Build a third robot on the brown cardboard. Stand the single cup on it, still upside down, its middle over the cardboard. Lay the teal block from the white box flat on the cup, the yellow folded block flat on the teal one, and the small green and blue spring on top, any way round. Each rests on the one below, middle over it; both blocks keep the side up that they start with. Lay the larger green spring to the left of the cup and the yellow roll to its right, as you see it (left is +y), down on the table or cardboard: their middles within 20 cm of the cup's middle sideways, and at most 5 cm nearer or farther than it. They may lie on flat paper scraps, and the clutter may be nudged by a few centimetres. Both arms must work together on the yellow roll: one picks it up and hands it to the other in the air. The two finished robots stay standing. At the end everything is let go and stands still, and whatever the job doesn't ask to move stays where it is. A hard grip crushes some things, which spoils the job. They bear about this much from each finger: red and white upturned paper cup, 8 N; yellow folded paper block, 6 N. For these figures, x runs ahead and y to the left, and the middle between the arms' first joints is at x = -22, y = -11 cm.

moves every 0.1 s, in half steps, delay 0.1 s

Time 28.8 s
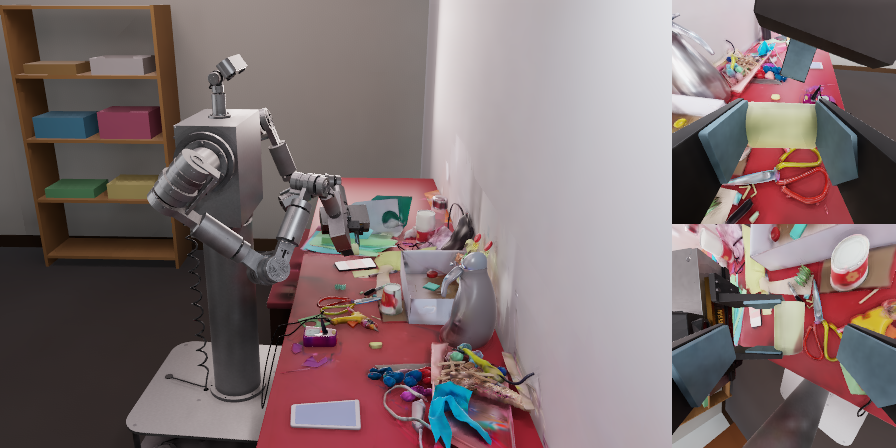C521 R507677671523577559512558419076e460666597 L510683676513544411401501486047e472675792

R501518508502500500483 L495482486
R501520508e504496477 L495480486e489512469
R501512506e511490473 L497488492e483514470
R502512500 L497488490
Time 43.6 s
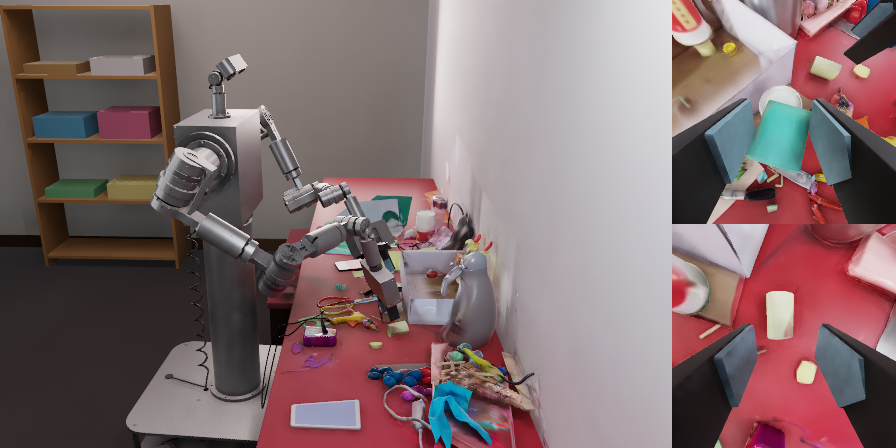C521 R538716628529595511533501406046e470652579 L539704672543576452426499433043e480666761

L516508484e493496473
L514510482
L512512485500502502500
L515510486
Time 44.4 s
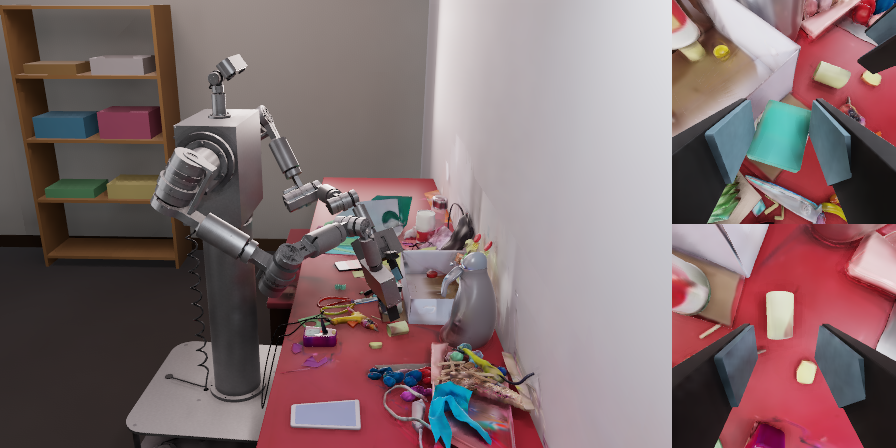C521 R538716628529595511533501406046e470652579 L544709666542577451425498434043e480663754

L502508498500500500514
L500502498500500500512
L500500500500500500505
hold
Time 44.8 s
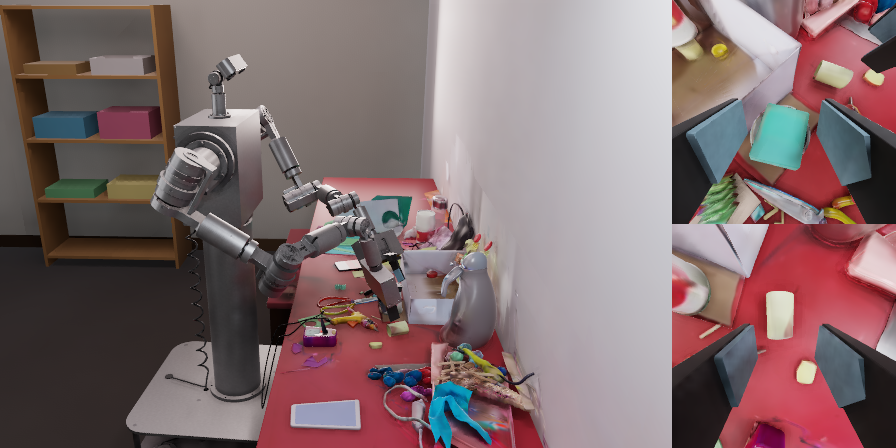C521 R538716628529595511533501406046e470652579 L545710666542577451425498434055e480663754

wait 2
L495474507
L489450513
L477436531506512503500
L465432548515524507500
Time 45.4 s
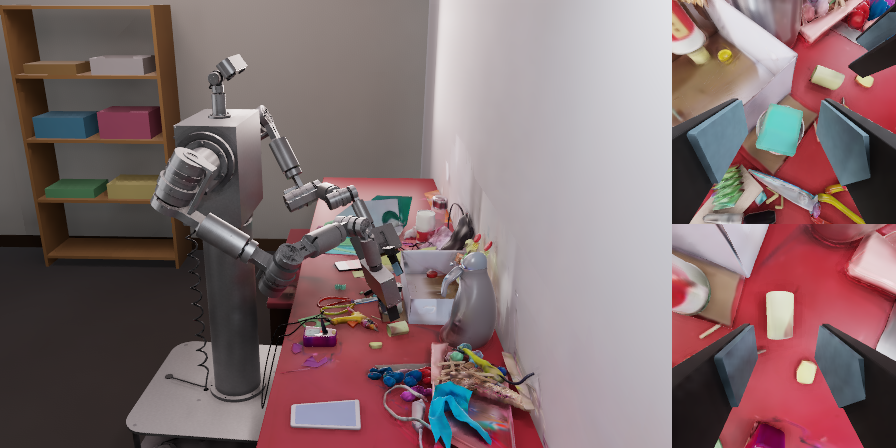C521 R538716628529595511533501406046e470652579 L541702669538579452423498436055e483661757

L463428554517526506500
L464430558515528507500
L462434558515528509500
L464436558515526509500e530462521
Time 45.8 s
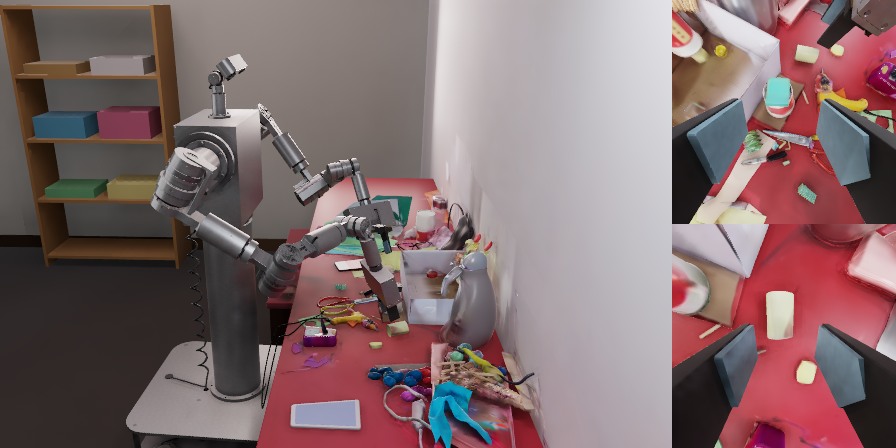C521 R538716628529595511533501406046e470652579 L533690680525586455412500452055e489656763

L481462532508514503500e515480509
L499488508
hold
hold
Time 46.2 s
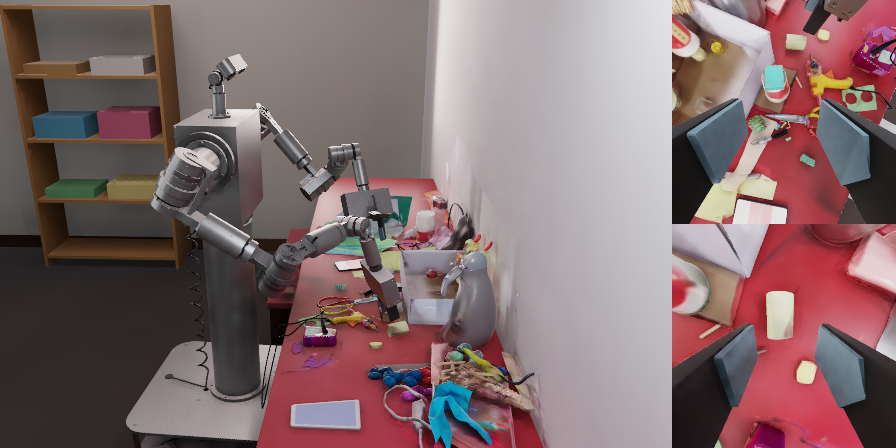C521 R538716628529595511533501406046e470652579 L530683685519588457408500460055e493652765

hold
L498506502500498500500e498504500
L497524508502488502500e490516497
L491548515507476505500e477530492
L482568522509468509500e467544489
L475580527509460509500e455554489
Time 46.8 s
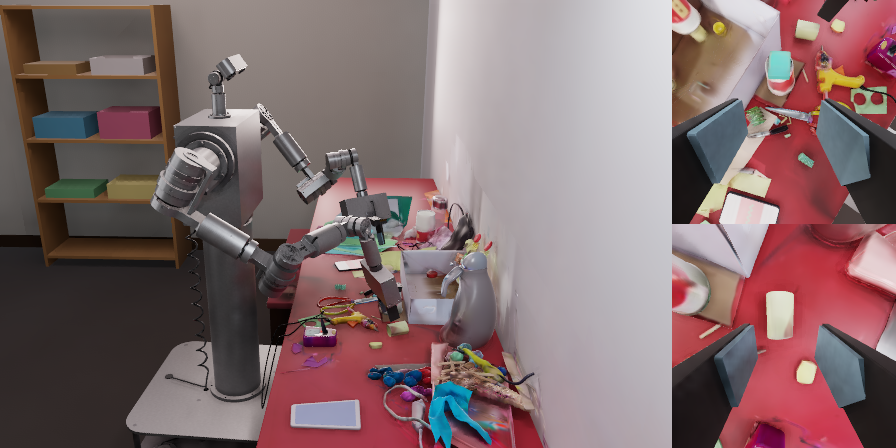C521 R538716628529595511533501406046e470652579 L529690688522590463415500448055e489656765

L465584532509452507500e444560488
L457584535509448507500e436564488
L451580535507446505500e428562487
L445572534504444502500e424558488
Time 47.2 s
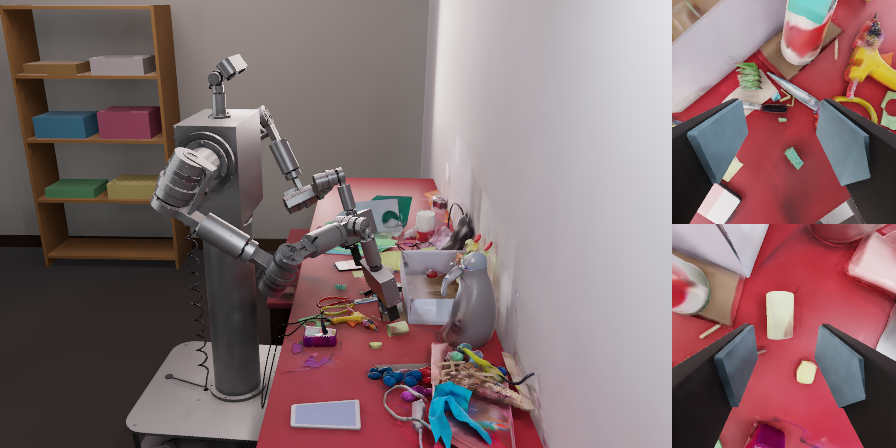C521 R538716628529595511533501406046e470652579 L523707696529593479440500420055e478668762

L441562532502446502500e423552490
L443550528500450500500e427544490
L446538524498454498500e431536491
L454528521498462498500e441528494
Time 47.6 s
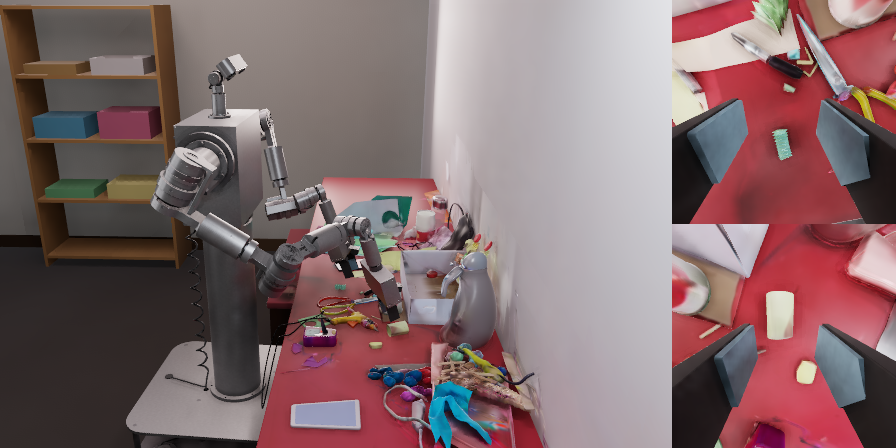C521 R538716628529595511533501406046e470652579 L512719703536593493477501403055e463678760

L463520516498472498500e455518497
L477512508500484498500e474510499
L490504503e490504499
hold
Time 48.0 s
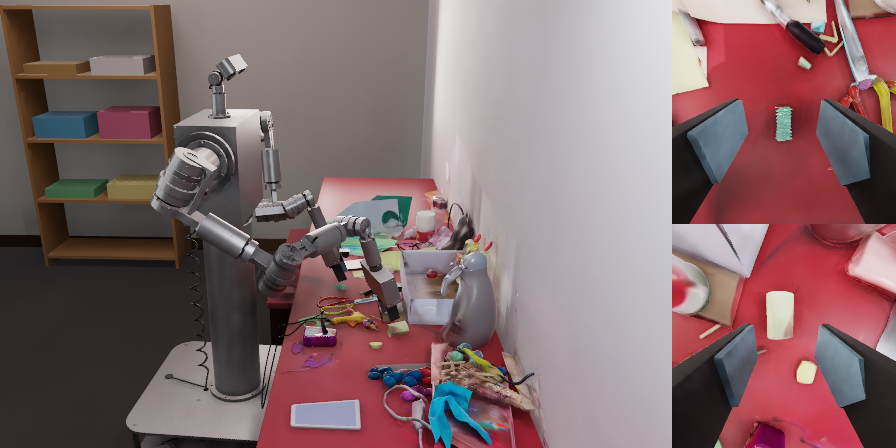C521 R538716628529595511533501406046e470652579 L505722706538593498494500400055e455682759

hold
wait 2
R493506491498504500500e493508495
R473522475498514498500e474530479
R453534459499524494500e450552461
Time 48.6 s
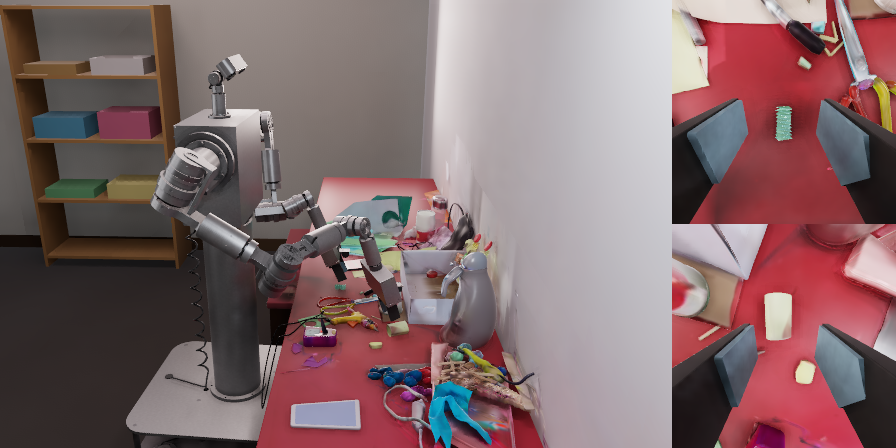C521 R538716627530595510530501405046e468653578 L505722706538593498494500400055e455682759

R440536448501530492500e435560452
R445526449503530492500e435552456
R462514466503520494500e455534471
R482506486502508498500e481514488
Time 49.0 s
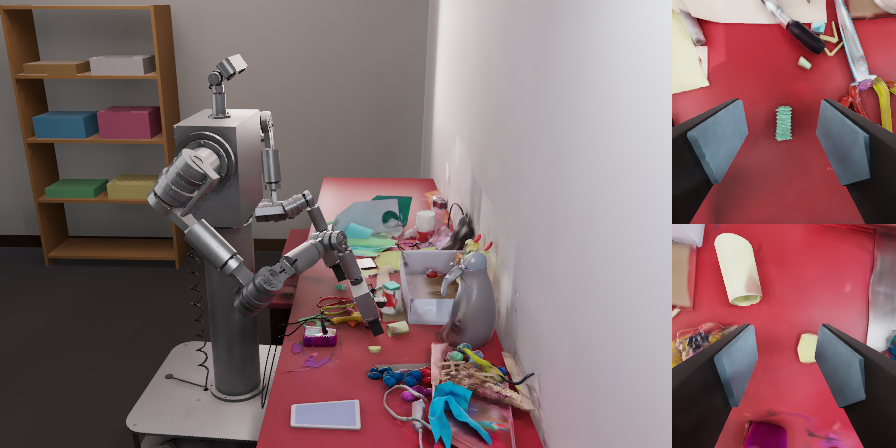C521 R527722617537593504510501401046e457663570 L505722706538593498494500400055e455682759

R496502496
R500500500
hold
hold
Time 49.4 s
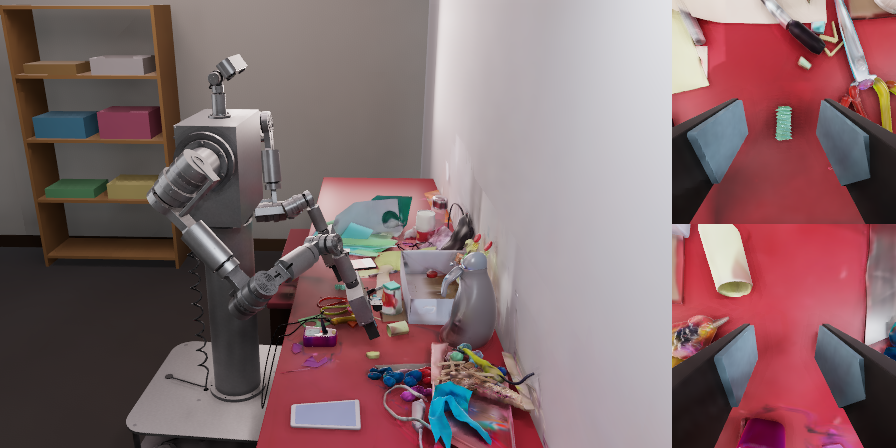C521 R525723616537593504508501400046e455665567 L505722706538593498494500400055e455682759

R495500474e495492472
R480500428e482474419
R473500414e477466410
R483500452e485482451
R497500486
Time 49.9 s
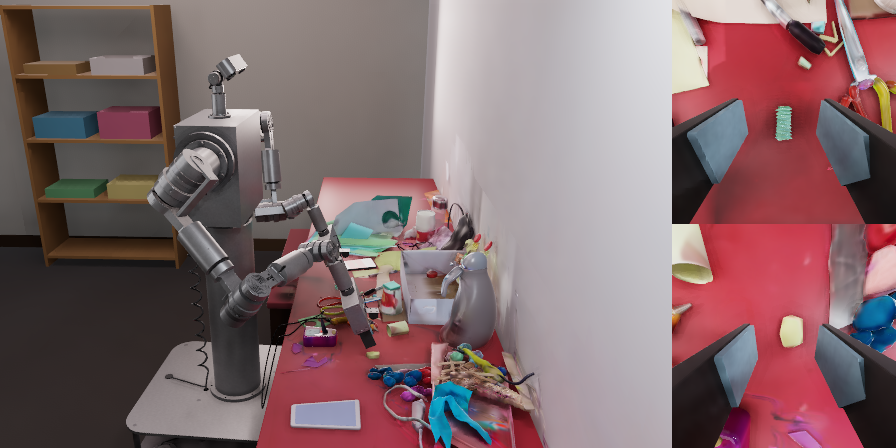C521 R522723604537593504508501400046e452661556 L505722706538593498494500400055e455682759

hold
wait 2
R508518503e505500506
R528550503e513496513
R532554497e518494514
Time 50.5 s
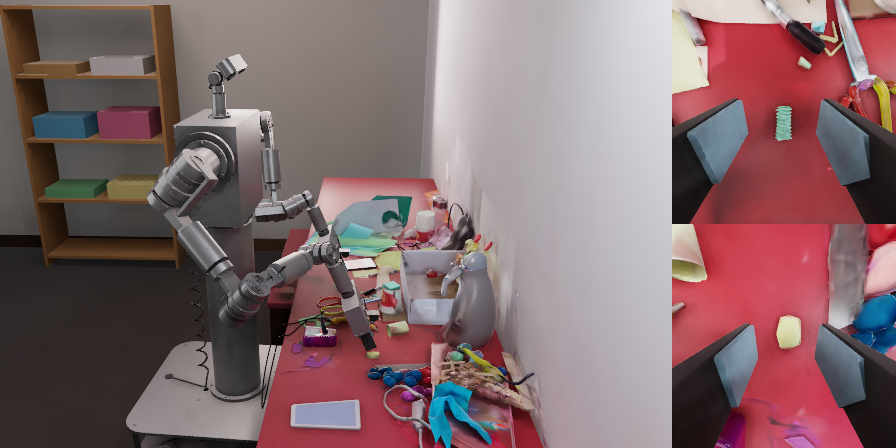C521 R523726604537593504508501400046e452660556 L505722706538593498494500400055e455682759

R516526494e509496505
R504504500
hold
hold
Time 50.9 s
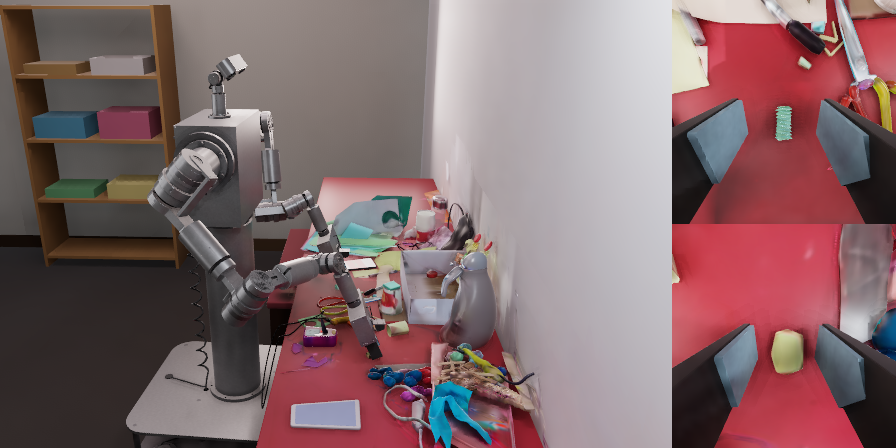C521 R527731604537593504507501400046e454659557 L505722706538593498494500400055e455682759

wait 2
R500502500500498500493
R500504500500496500493
R498504500
R498504500
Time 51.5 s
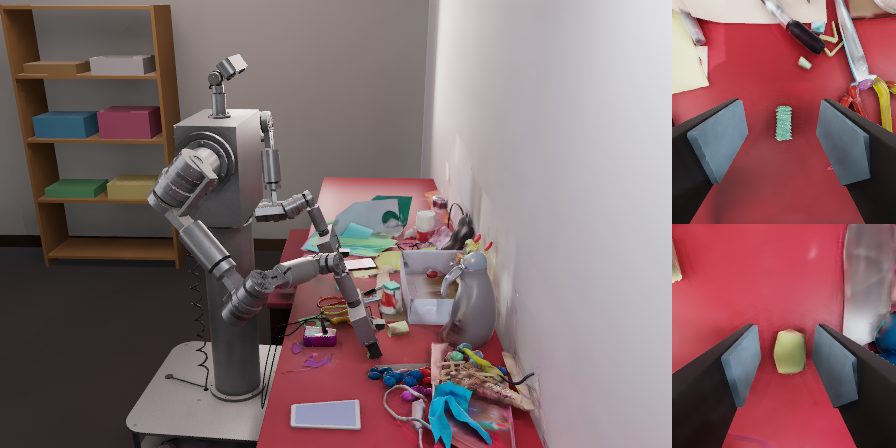C521 R527731604537593505509501400041e454659557 L505722706538593498494500400055e455682759

R500504500
R502504500
R500504500
R500504500
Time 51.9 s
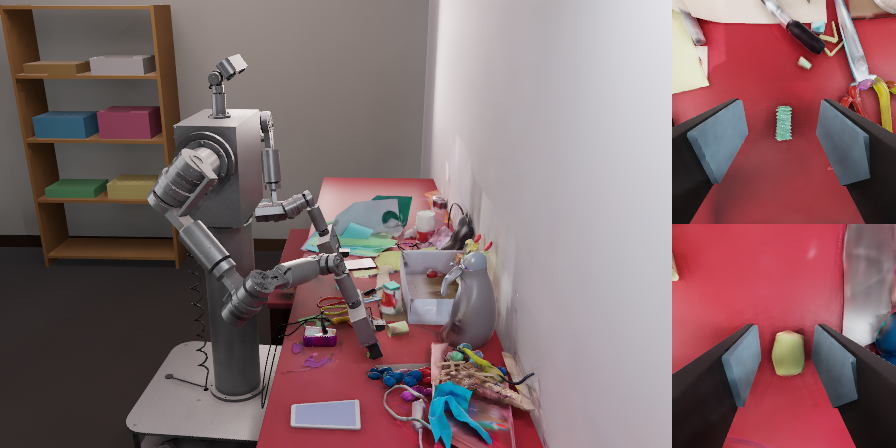C521 R527731604537593504509501400041e454659557 L505722706538593498494500400055e455682759

R500504500
R500504500
hold
R500504498
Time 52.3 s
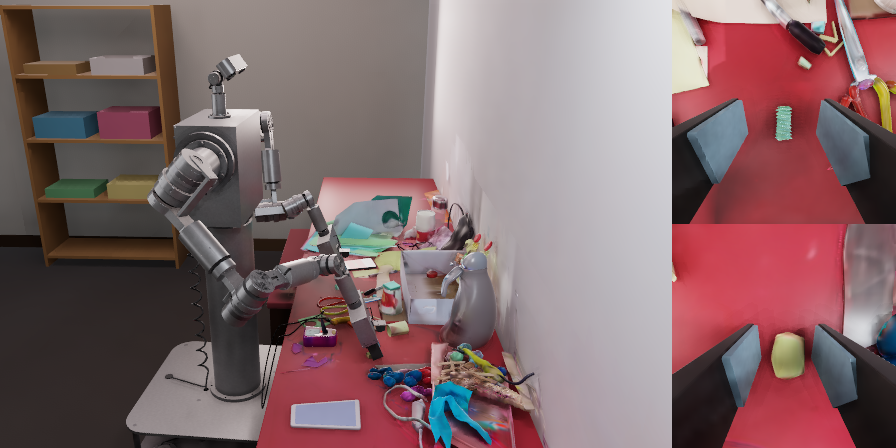C521 R527732604538593504509501400041e454660557 L505722706538593498494500400055e455682759

R500504500
R500504500
R500504500
R500504500
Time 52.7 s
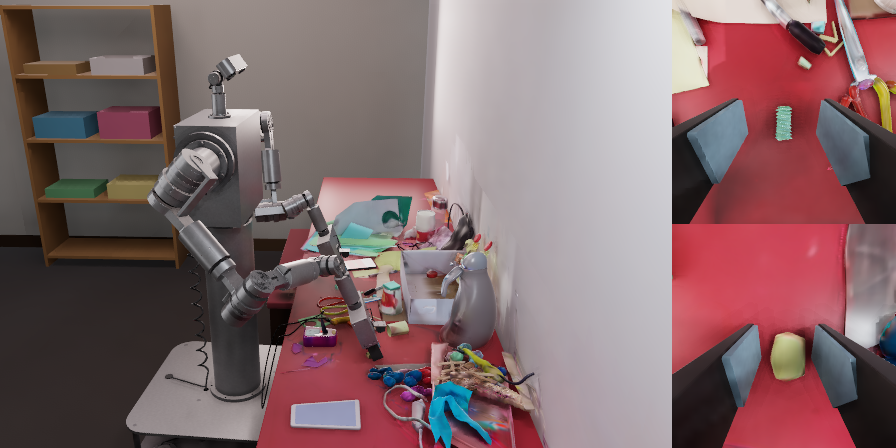C521 R527732604538593504509501400041e454660557 L505722706538593498494500400055e455682759

R500504500
R500500500
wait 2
R498498500
R496496500
hold
R500500500500500500483
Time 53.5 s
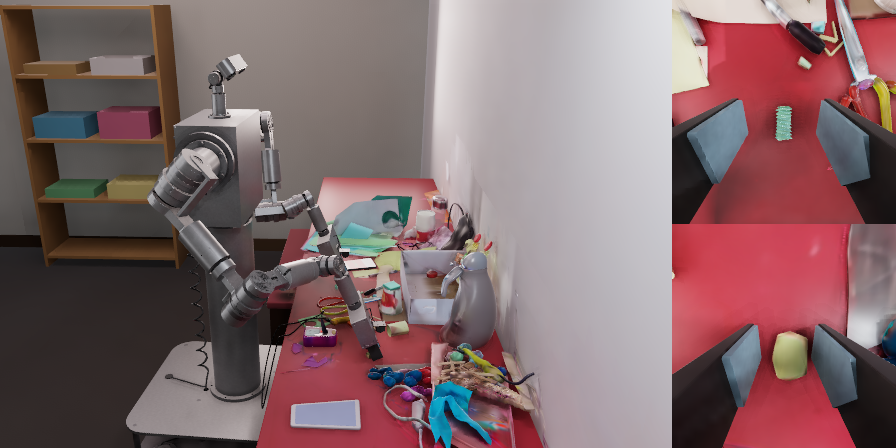C521 R527732604538592505509501400041e454660557 L505722706538593498494500400055e455682759

R500500500500500500483
R500500500500500500492
hold
hold
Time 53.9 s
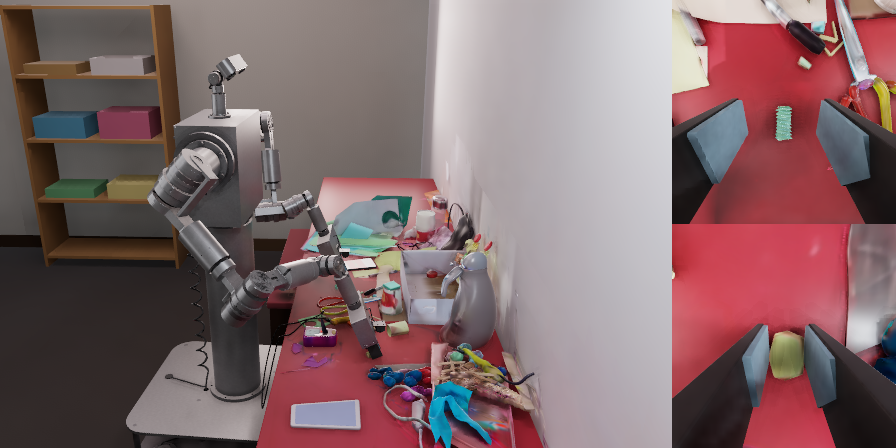C521 R527732604538592505509501400027e454660557 L505722706538593498494500400055e455682759

hold
R498474500
R496446502
R498432520500490500500
R502424536500480500500
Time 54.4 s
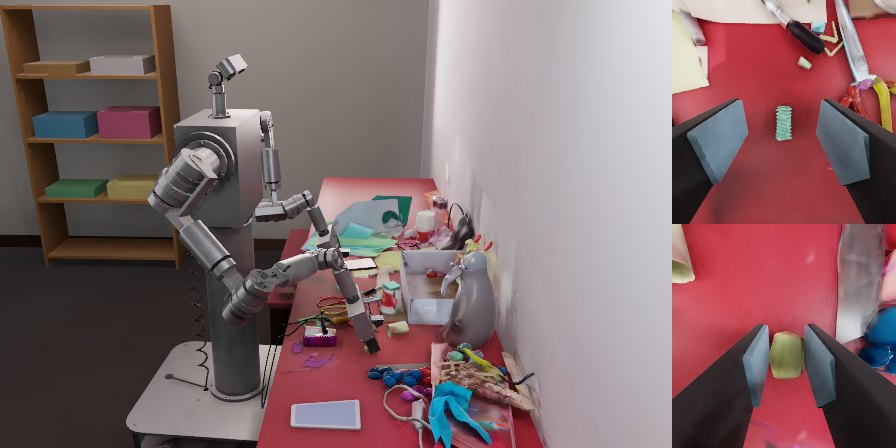C521 R525725605536593505512501401026e456657556 L505722706538593498494500400055e455682759

R505428552502472498500
R508436561502468498500
R507440564500468500500
R507440566500468500500
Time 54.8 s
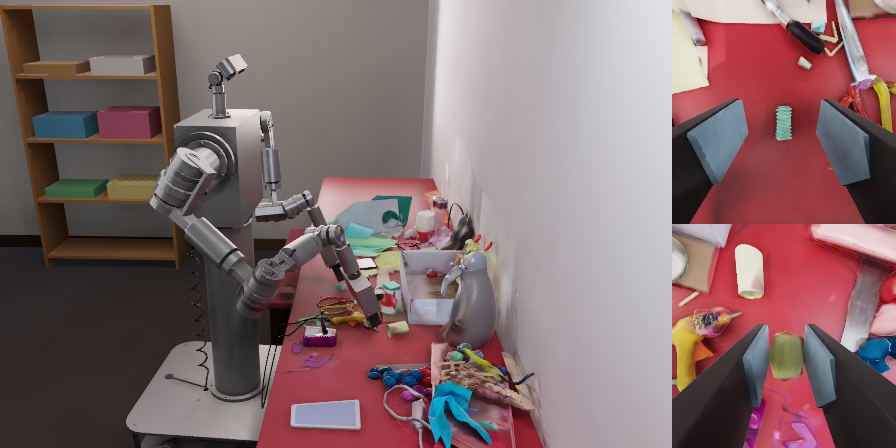C521 R526712616535593513531501405026e461652557 L505722706538593498494500400055e455682759

R506464540500482498500e516494522
R503490510e501508512
hold
hold
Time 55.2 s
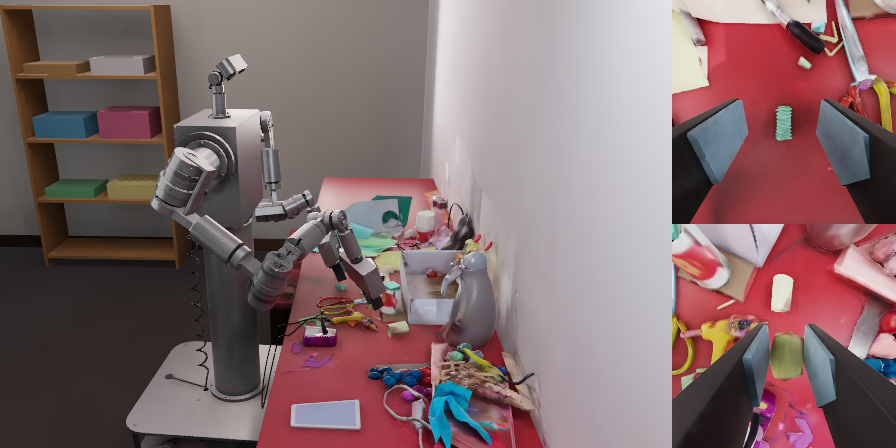C521 R527705623535592517541501409026e465649562 L505722706538593498494500400055e455682759

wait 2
R505500512e507498509
R516498541e520498538
R526496578e532498573
R532490611e539494603
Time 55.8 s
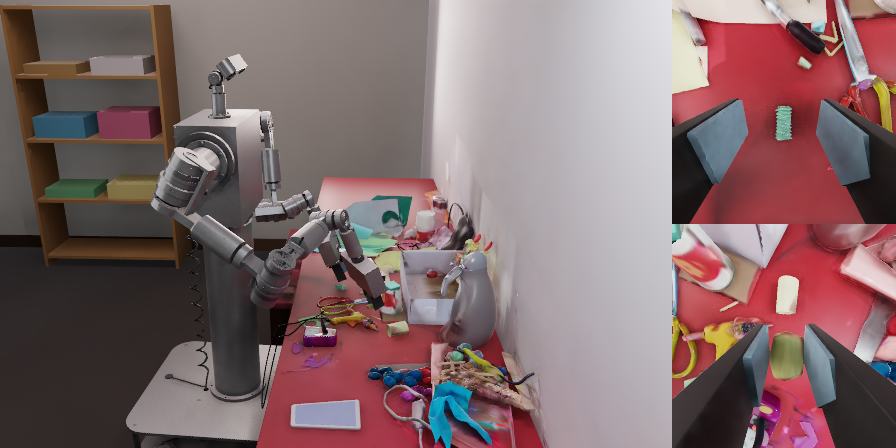C521 R528706628534593516541501409026e467649567 L505722706538593498494500400055e455682759

R528486630e538488619
R518482633e529482622
R509480622e518480613
R502480598e509482592
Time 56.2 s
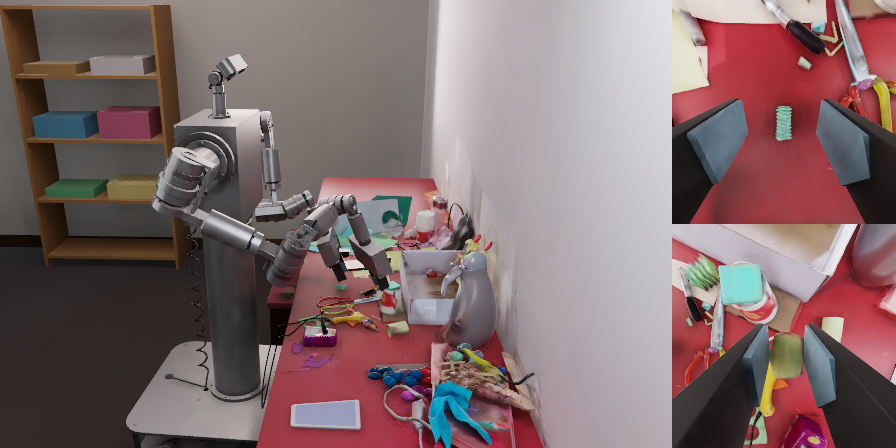C521 R534703657534593517541501409026e474647590 L505722706538593498494500400055e455682759

R498486561e504488556
R498494524e500494522
R500500504
hold
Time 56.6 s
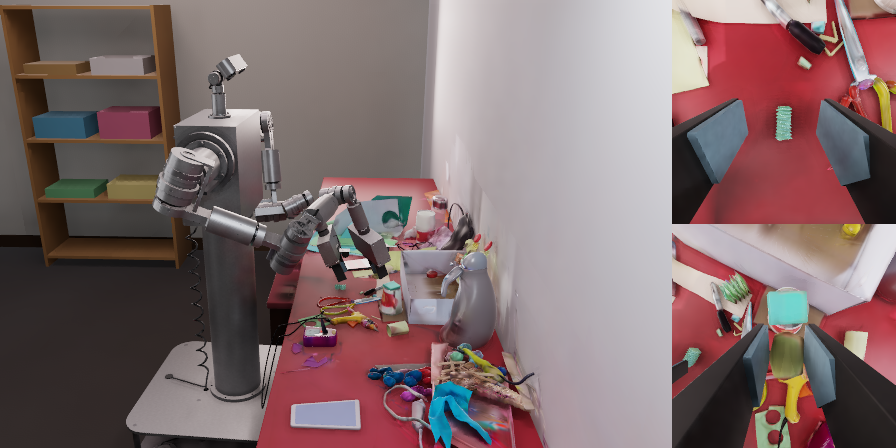C521 R533701665534593517542501409026e475645600 L505722706538593498494500400055e455682759

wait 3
R511502505
R521506508
R523508512
R521510510
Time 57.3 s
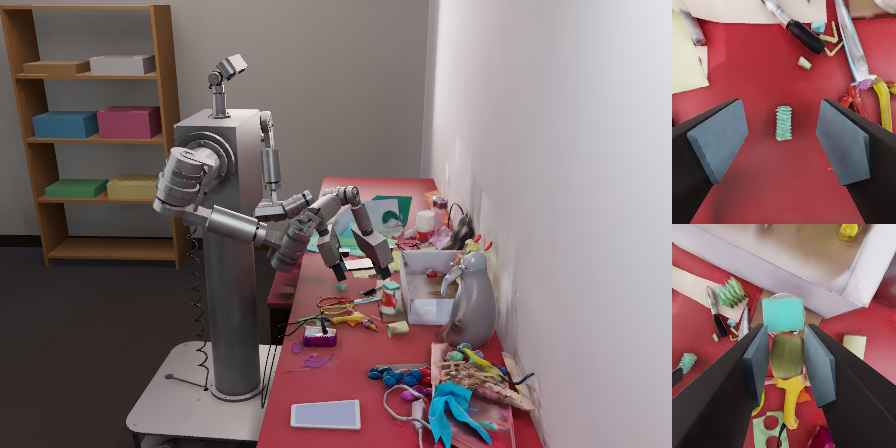C521 R536702665534593516541501409026e475644602 L505722706538593498494500400055e455682759

R521510510
R521512510
R519514508
R517516508
